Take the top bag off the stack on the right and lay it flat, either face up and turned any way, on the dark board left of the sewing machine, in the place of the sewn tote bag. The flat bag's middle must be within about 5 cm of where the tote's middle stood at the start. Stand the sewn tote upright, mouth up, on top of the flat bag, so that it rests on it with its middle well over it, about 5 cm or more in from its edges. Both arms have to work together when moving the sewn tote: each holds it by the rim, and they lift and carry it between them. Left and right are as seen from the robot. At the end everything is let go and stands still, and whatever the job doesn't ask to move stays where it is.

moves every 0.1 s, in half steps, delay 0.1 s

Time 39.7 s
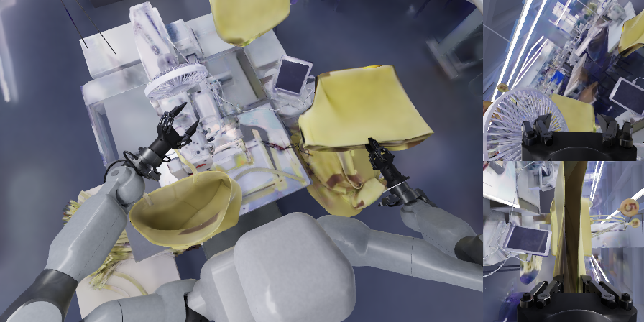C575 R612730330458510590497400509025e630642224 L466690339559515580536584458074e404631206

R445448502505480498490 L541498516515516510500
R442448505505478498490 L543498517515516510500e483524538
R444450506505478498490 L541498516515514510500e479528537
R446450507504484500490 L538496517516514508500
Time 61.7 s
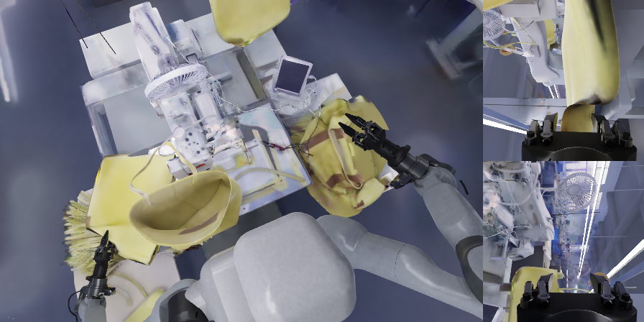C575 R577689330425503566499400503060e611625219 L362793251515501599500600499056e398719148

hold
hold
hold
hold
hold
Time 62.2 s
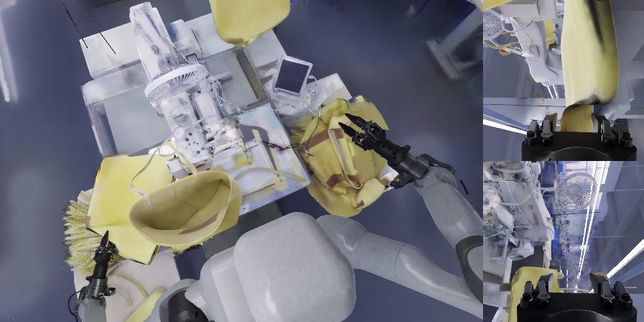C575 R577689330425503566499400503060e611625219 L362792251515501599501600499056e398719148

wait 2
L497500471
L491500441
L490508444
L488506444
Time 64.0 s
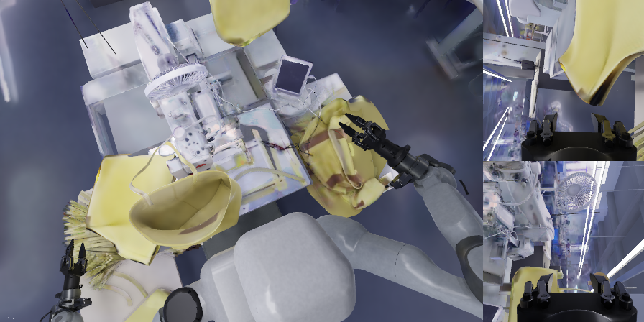C575 R577689330425503566499400503060e611625219 L338773243479537590522592467056e409690133

L478430562485478490500
L488426575484482485500
L506432588485486479500e479526515
L518434597487488478500e463538528
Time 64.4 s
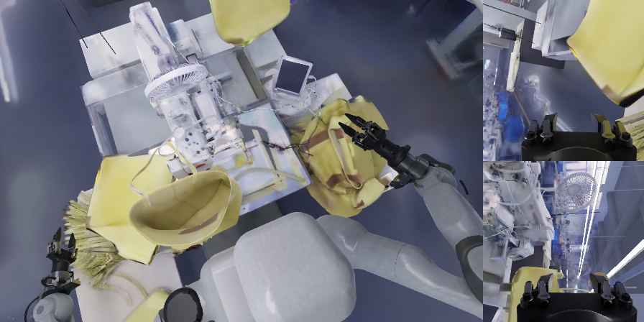C575 R577689330425503566499400503060e611625219 L334761256471553580540582459056e410691132

L520438590492492482500
L518450574493494486500
L514460563493492486500
L509474542497496492500
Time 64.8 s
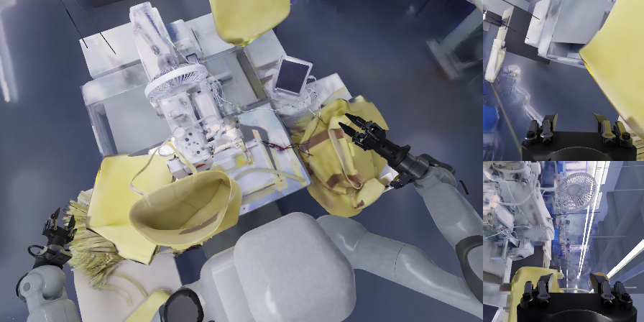C575 R577689330425503566499400503060e611625219 L338752272474562574553573457056e402695139

L508474540497496492500
L508472546493492486500
L514456568494494487500
L504472540497494492500
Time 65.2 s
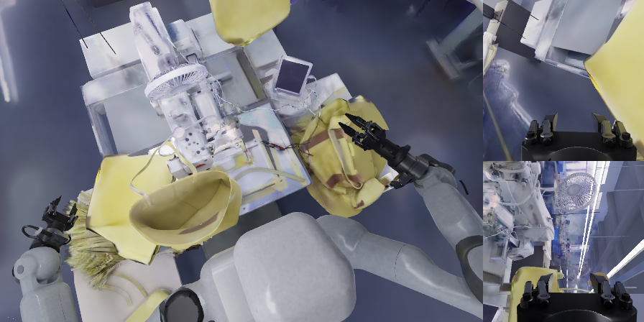C575 R577689330425503566499400503060e611625219 L341746282477568570560566456056e395696148

L502474537495494490500
L504472545491490486500
L510458566493492486500
L504472540497494492500
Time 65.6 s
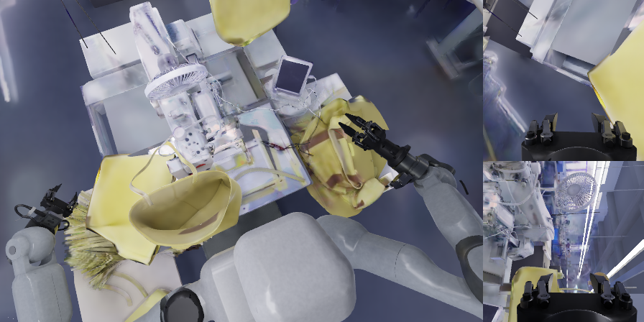C575 R577689330425503566499400503060e611625219 L344741291480574565568558455056e387696159

L502472537497494490500
L506470545493490484500
L513458565493492484500
L502474537495494491500
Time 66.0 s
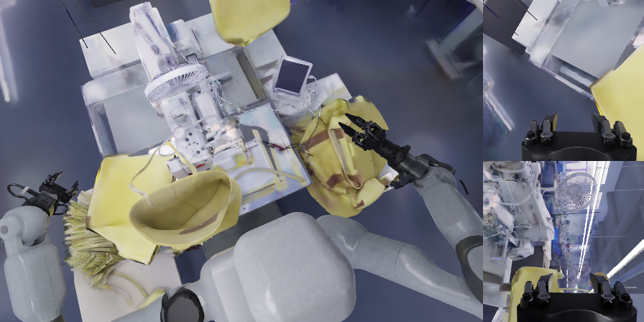C575 R577689330425503566499400503060e611625219 L347736301485578560575549455056e382695172

L511468537493490486500
L528460543486484475500
L538454541493488474500
L513476510496482488500e520344499
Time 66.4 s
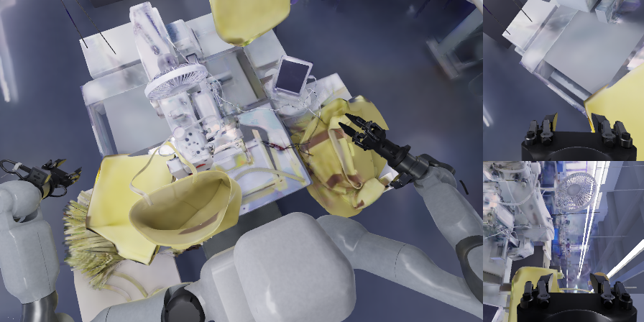C575 R577689330425503566499400503060e611625219 L355729310495583555583535456056e379688185

L514484493496472488500e544298487
L533482472498462484500e574260476
L530478441499448480500e593268455
L517480403500440478500e603296429
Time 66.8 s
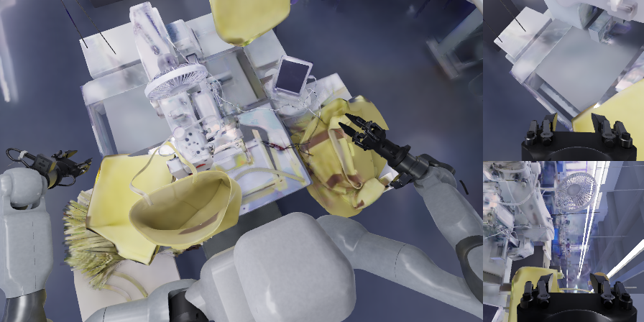C575 R577689330425503566499400503060e611625219 L366727315499583555588527461056e384666185

L509486379502436479500e604338410
L506494386500446483500e587392416
L523504404501460487500e569436428
L539508427501474487500
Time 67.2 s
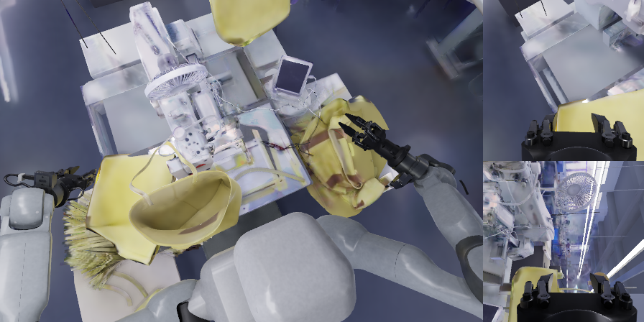C575 R577689330425503566499400503060e611625219 L370725298490583555598516493056e398644174

L546506443503480488500
L545504447503480488500e550470455
L548504444503480488500e563456460
L541504445502480490500
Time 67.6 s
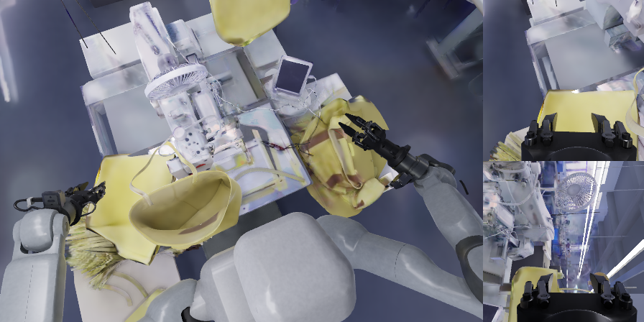C575 R578689330425503566499400503060e611625219 L380725287490582556599506508056e408638163

L544506444502480490500
L546504443503478488500e581456470
L545502447503480488500e592444480
L542504443502480490500
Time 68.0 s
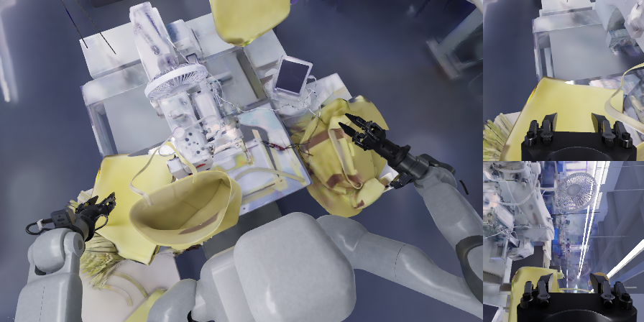C575 R578689330425503566499400503060e611625219 L389725276488582556597498523056e423631156

L548506444503478488500
L545504447503478488500e598464487
L545504447503480488500e611458497
L542506443502478490500
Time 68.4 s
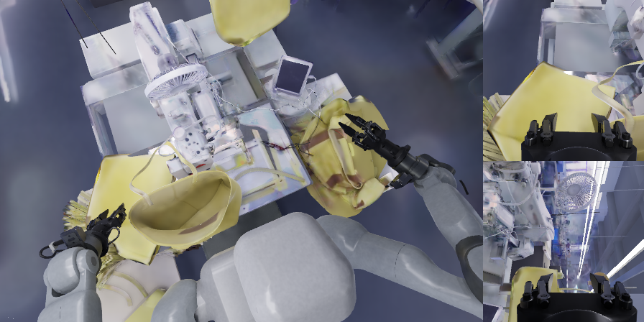C575 R578689330425503566499400503060e611625219 L398725266487581557592488538056e440625152

L541506450503480488500
L525504469500488494500e562492495
L521502474502490494500e557490503
L522502472502490494500
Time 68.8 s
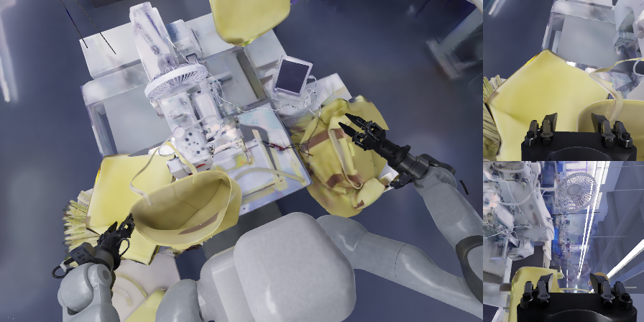C575 R578689330425503566499400503060e611625219 L404726258485581557586483547056e455623150

L521502474500490494500
L516502481500492494500
L513502484501494496500
L512502485501494496500
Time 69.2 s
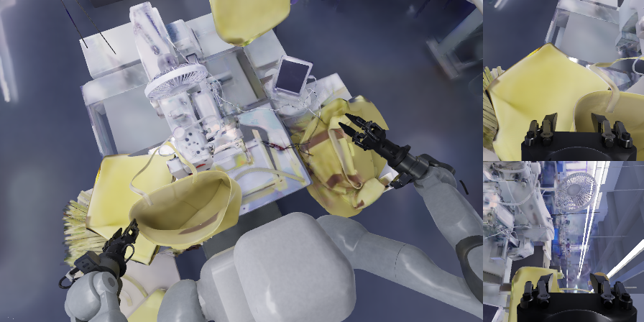C575 R578689330425503566499400503060e611625219 L408726254485581557583479552056e464624148

L510502487
L509500488501496498500
L509500488501494498500
L509502488499494497500
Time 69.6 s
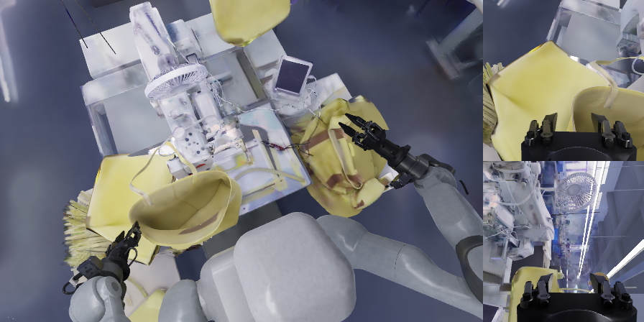C575 R578689330425503566499400503060e611625219 L410726252484581557581477554056e467625146

L506502491
L501500496e496510488
Le493510486
hold
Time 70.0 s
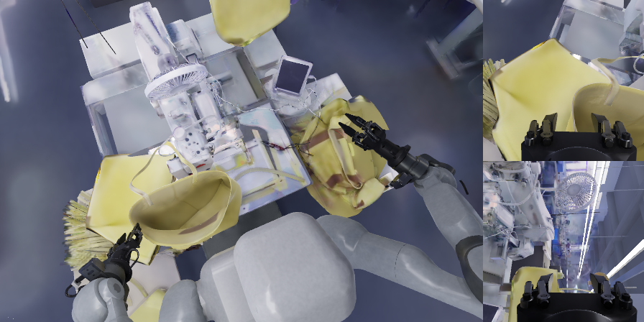C575 R578689330425503566499400503060e611625219 L411726251484581556580477556056e469625146

hold
hold
R501500503502502501500e505504498
R506498507502504505500e515512495
R510496513506506511500e530524490
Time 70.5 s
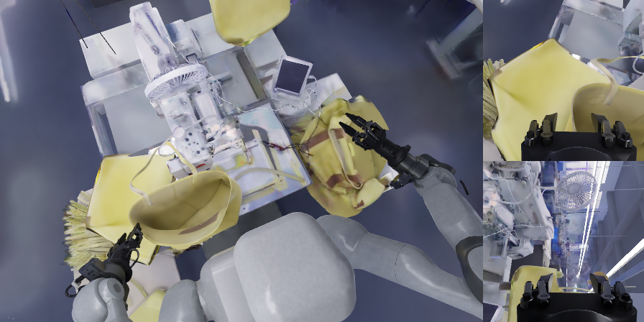C575 R578689330426502567499400502060e613627218 L411726251484581556580477556056e469626145

R515496521509510514500e545538485
R519498527509514521500e555552481
R521496534509516525500e564566480
R522500541508518529500e571582483
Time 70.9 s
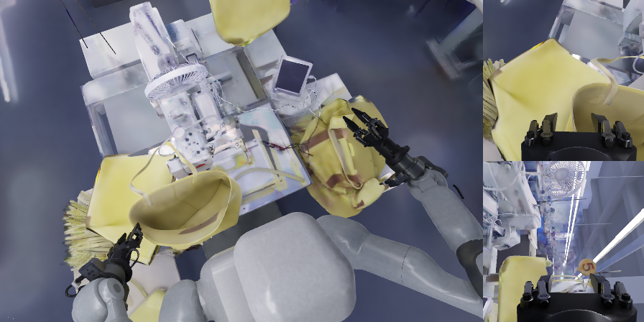C575 R583688336434489574511401495060e622636215 L411726251484581556580477556056e469626145

R520504549506518533500e575596489
R511510554504518538500e578608499
R500516560501516541500e575620510
R482522566494512543500e573628522
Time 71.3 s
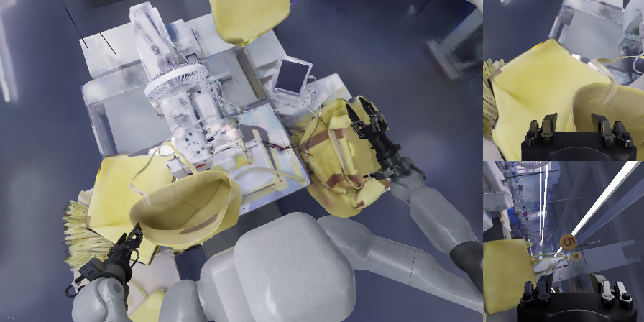C575 R588691347450473583533406489060e636656215 L411726251484581556580477556056e469626145

R461526571489506543500e564632538
R435526573485498544500e555632556
R405528572479490543500e544630573
R374522564476484540500e534620589
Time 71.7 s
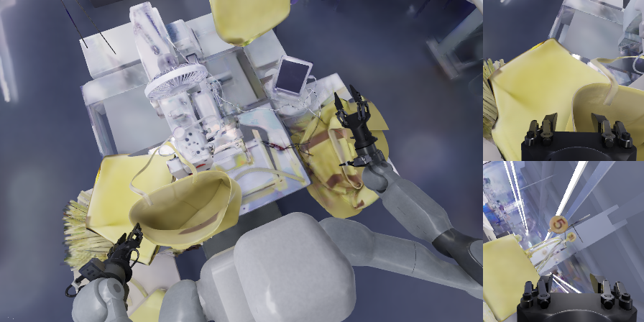C575 R580699363462472588559419500060e647680225 L411726251484581556580477556056e469626145

R342514552473476535500e522606603
R311506533470466527500e509590613
R292496510470458521500e499570622
R282484481473454513500e489548627
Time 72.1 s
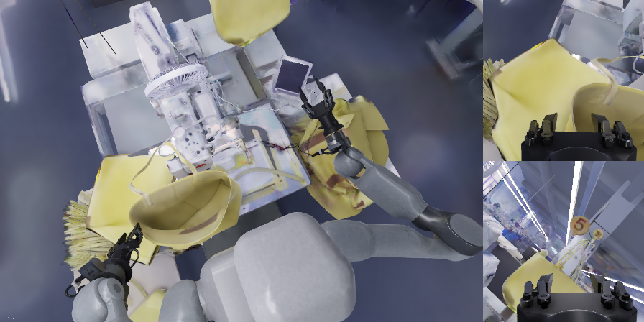C575 R547705371450485585570436530060e649697244 L411726251484581556580477556056e469626145

R280482454473450504500e481524626
R287480424474448496500e474502621
R305482401478448491500e471482611
R328488380481450484500e469464600
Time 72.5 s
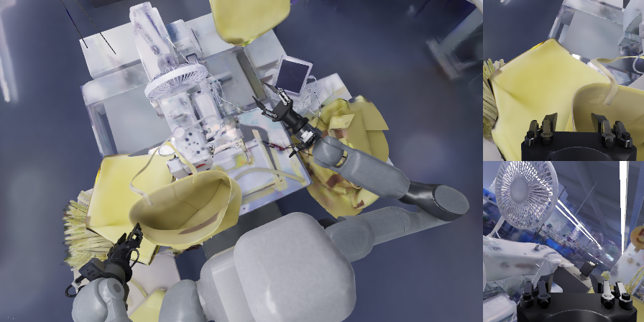C575 R506705359424502565554446565060e646700266 L411726251484581556580477556056e469626145

R357502373481452477500e468450586
R385512366482456474500e468442571
R417522373483462472500e469434557
R441520378488466470500e472426543
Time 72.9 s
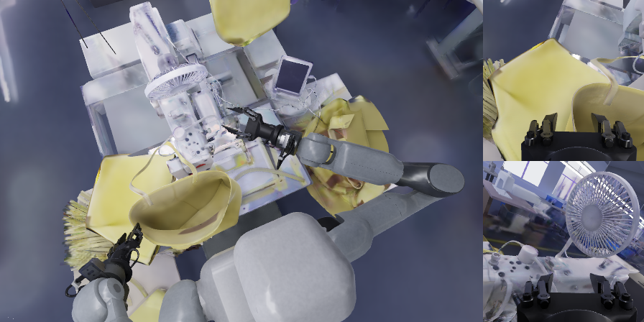C575 R483710334411526537522453585060e640691281 L411726251484581556580477556056e469626145

R463520393492472471500e476430529
R480526408493476474500e479436520
R493526424494482476500e483444510
R499522442495488481500e485454505
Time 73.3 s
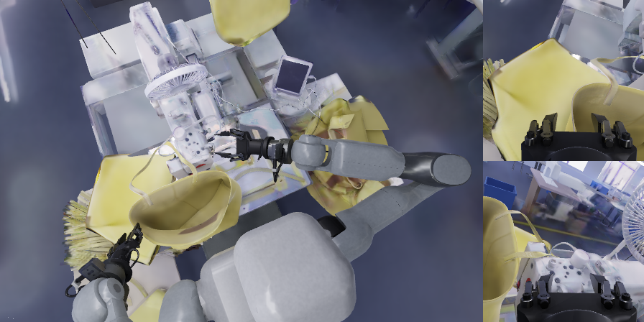C575 R478715315413544520499457590060e636679286 L411726251484581556580477556056e469626145

R502516456495490485500e490466503
R504512474497494490500e493478502
R502504490e497490501
R500504496
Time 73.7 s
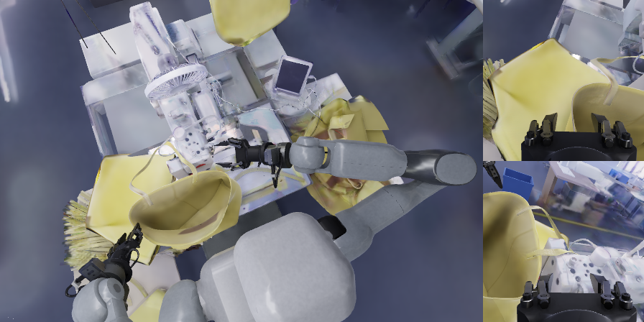C575 R479717310415550515492459591060e634674286 L411726251484581556580477556056e469626145

R500504496
R500504496
R500502496
R500502496
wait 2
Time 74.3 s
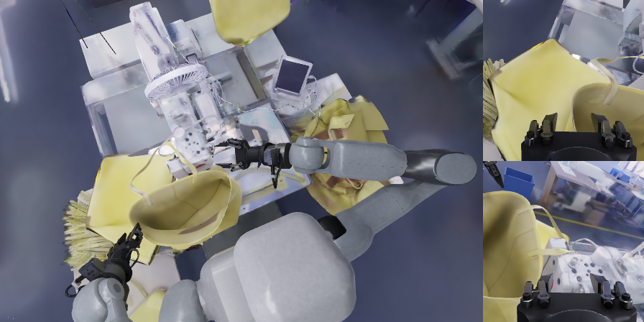C575 R478717309415551515492459591060e633672287 L411726251484581556580477556056e469626145

hold
R499506491485500494500
R498510484470500488500
R494508489468500488500
R494510489468500488500
R494512487467498487500e466440510
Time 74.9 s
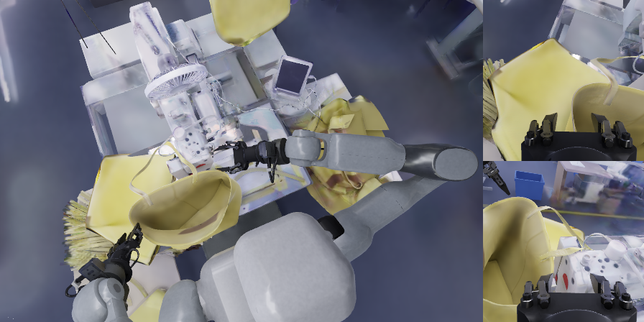C575 R478720304420560499488486598060e628664289 L411726251484581556580477556056e469626145

R494512489466498489500e462436509
R496512494468500488500
R497512492468500488500
R495516491468500488500 L500502500
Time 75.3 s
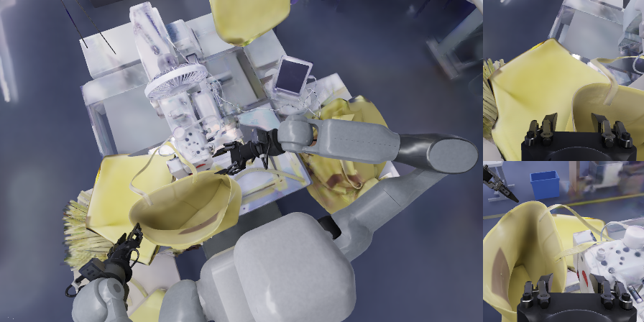C575 R477722301425564484487509599060e622656292 L411726251484581556580477556056e468626145

R492518493468500488500e447446514 L500504500
R490530494481500493500e452448507 L497520507
R489538500 L496532511
R491536494 L499534508498498499500
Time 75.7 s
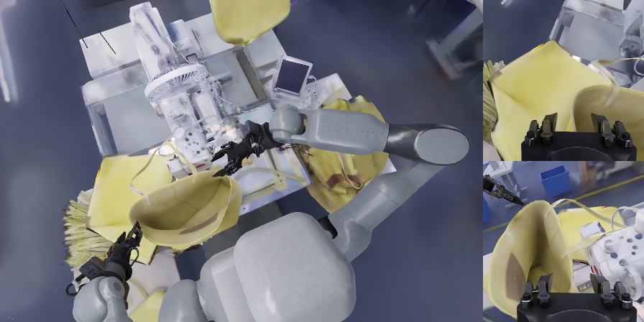C575 R475727299428565476488523597060e614649295 L410729253484581556580477556056e465625146

R496522494 L500520504
R497518497e484482498 L503518503e477502499
R494516498e481480499 L500518506e471504497
R497518497 L502516507
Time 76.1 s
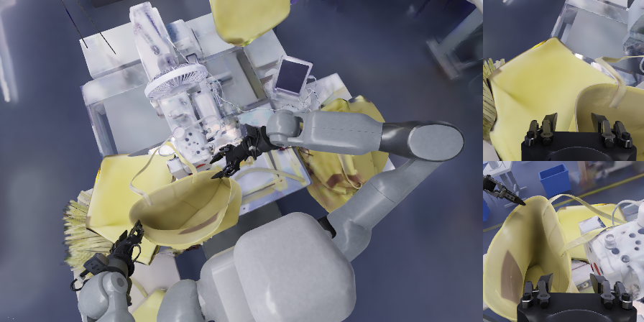C575 R474731298428565475488523596060e611647296 L409732254483581556579478557056e460624148

R496514499 L501514503
R496514499 L502514501499500502500
R496512499 L499514502
R498512499 L501512503
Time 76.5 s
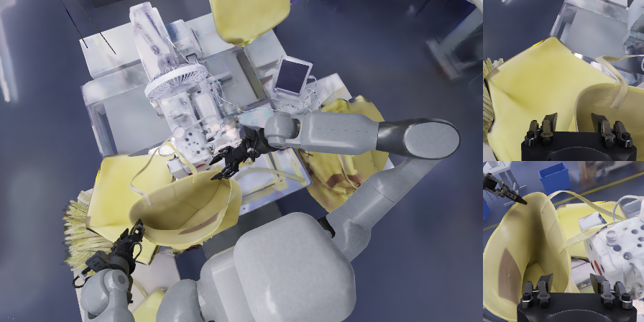C575 R473733298428565475488523596060e609646297 L409734255483581556579478557056e456623149

R498512499 L502512501
R498508499 L502510501
R498504499503500499494e494492498 L503506499499498502494
R500502500502500501494 L503504497499498502494
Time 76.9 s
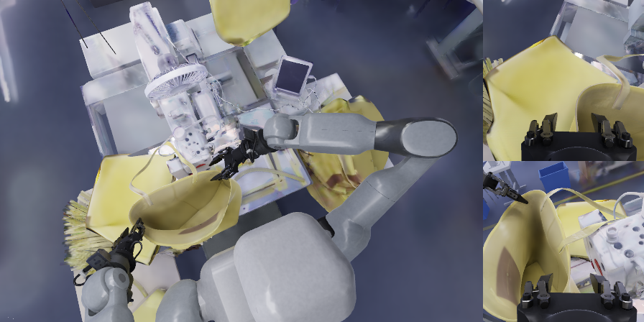C575 R473735298429566476488523597058e608646297 L408736256483581555579478557055e454623150

R500500500500500500488 L503502499499500502488e495504496
R501500503500500500488 L503504497499500502488e496504494
R499498502500500500488 L503504497499500502488e496504494
R499498502500500500488 L504502500502500501488
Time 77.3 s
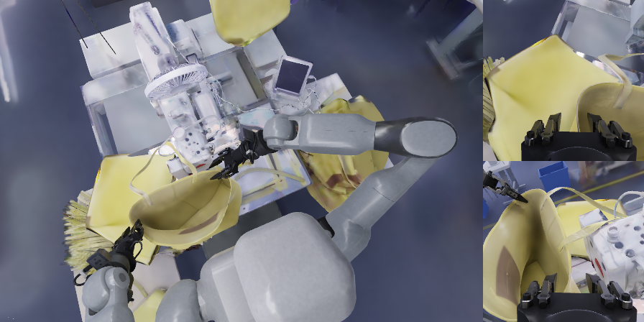C575 R473735297429566475488523597043e608646297 L409736255483582555579479557040e453623150

R499498502500500500488 L502500501502500501488
R499500502500500500488 L502500501502498501488
R500500500500500500488 L500500500501498503488
R500500500500500500488 L501502498501500503488
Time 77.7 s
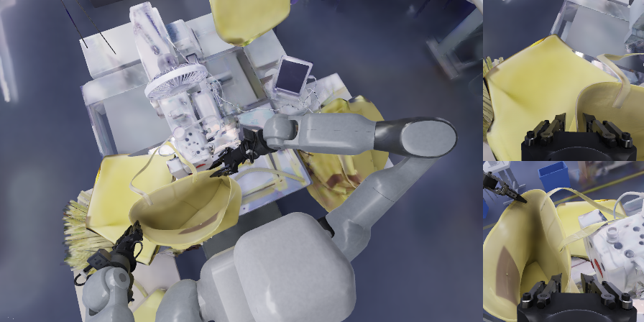C575 R472735298429566475488523597025e608646297 L409736255483582555579478557023e453623149

R500500500500500500488 L500500500501500503488
R500500500500500500488 L502500501502498501489
R500500500500500500490 L500500500501498503491
R500500500500500500492 L498500499501498503493
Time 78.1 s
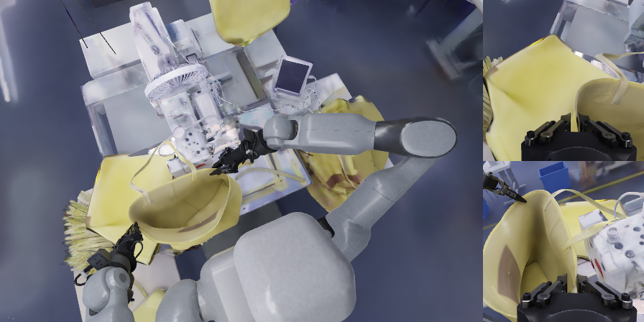C575 R472735298429566475488523597015e608646297 L409736256484582556579477557010e453624149

R502500501500500500495 L496500499500498504494
R502500501500500500495 L494500498500498504495
R502500501500500500504 L494500498500498504495
L494500498500498504495
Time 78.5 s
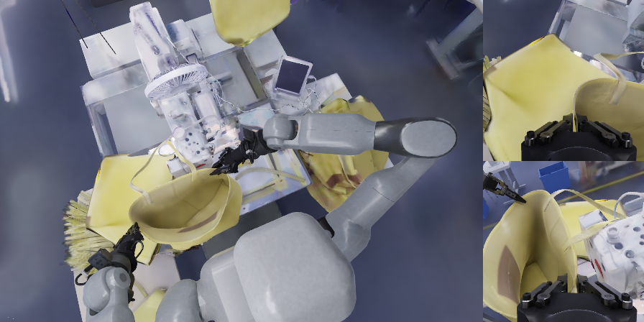C575 R472735298429566475488523597015e608645297 L410736256484582556579477557008e454624149

L494500498500498504504
L494500498
L494500498
L494500498
L494500498
L494500498
L494500498
L494500498
L494500498
L494500498
L494500498
L494500498
L494500498
R499482497 L491482496499500502500
R498464495500502500500 L487464495
R488452491502504501500 L477454498502500501500
R485452490 L472456495504502501500
R468464479504502501500 L451464489503504503500
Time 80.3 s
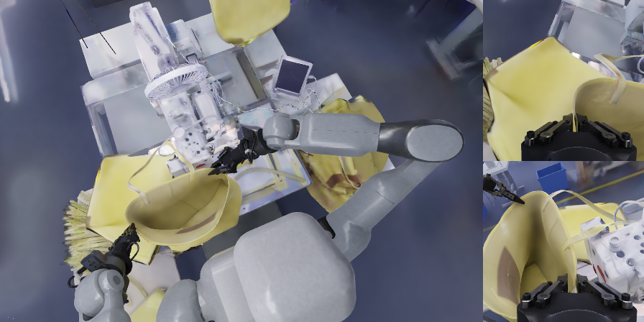C575 R471727296428566477490523597014e607642295 L408729255486582556580476555008e457625147

R450474469504504501500e454454491 L430472485501504503500e490498505
R441484464504504501500e439452495 L420482484501502503500e480488518
R439492463503504499500 L419488481501502503500
R440496461503504499500 L420490479501502503500
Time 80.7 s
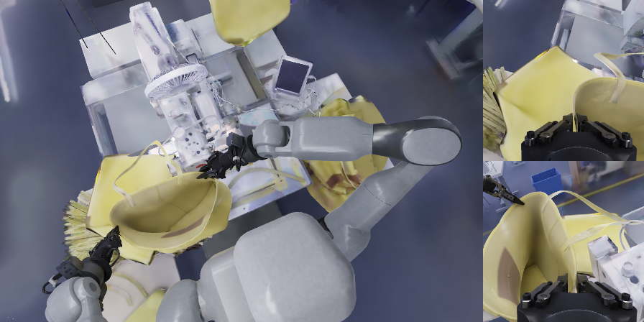C575 R460723291427565482495522597014e598635293 L395725252487581558583477551008e454624148

R440496461502504501500 L419488481502502501500e474480533
R440496461 L419488481502504501500e478468549
R441498459500502500500 L420490479499504502500
R437494462502504501500 L417490482500502504500
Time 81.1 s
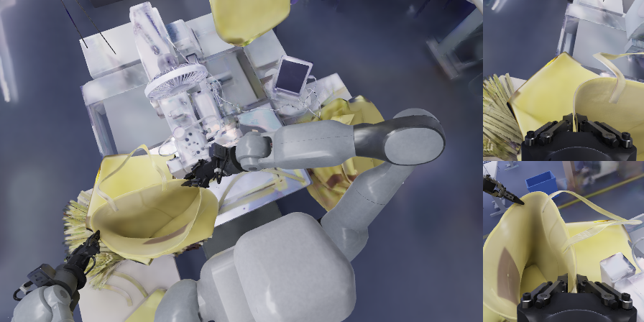C575 R447722285425565485499521598014e585629294 L381724249490580559585477547008e447622153

R437494462502504501500 L417488482501502503500e465484540
R436496471502504501500 L418488491501504503500e461478556
R436496477502504501500 L415492497499504504500
R461498485e465510518 L445494498
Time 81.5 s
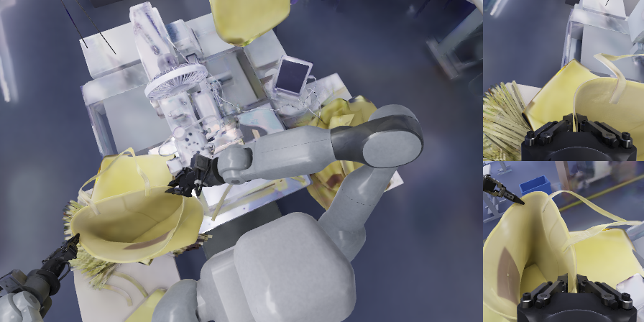C575 R435721280424565490504520598014e573626294 L367722248492580560587477543008e439621159

R463498496500502500500e472520528 L448492512501502503500
R455498504497506501500 L438492527501506503500e453492554
R467498502 L451494520e469486557
R471498508500504500500 L456496525499504504500
